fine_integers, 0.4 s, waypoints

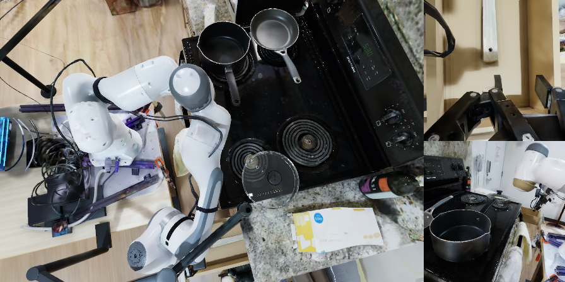R 200 -501 -15, 37 -22 -90, -4 -97 22, 44. Camera 287 -370 961, 7 28 -96, 97 -25 0
19987,-50062,-1542,28620,35,5500,4393

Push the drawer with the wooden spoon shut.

8220,-48720,991,28004,244,2801,4412
